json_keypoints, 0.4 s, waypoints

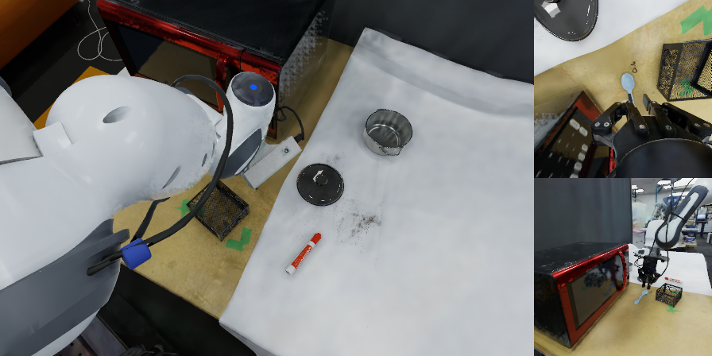R 626 14 60, 2 21 -98, -99 13 1, 31. Camera 347 -321 830, 34 29 -89, 65 -76 0
{"arm": {"points": [623.6, -11.9, 177.0, 651.0, 10.7, 59.6, 600.8, 17.1, 60.0]}}

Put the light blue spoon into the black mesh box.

{"arm": {"points": [635.6, 11.6, 138.3, 663.6, 43.8, 23.4, 613.9, 38.6, 20.8]}}
